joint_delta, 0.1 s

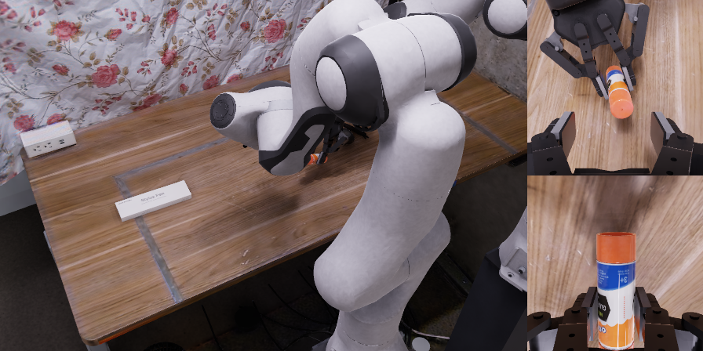R joints 13 24 8 -121 43 137 11, 496 33 82, -18 49 -85, -94 -35 0, 25. L joints 6 -5 -8 -148 -73 136 102, 464 130 178, 24 -66 -71, -97 -9 -24, 55. Camera -398 695 1032, 64 -36 -68, -49 -87 -1

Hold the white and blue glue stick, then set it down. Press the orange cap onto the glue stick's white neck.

R541492483490449535561475 L507483506493518485489501
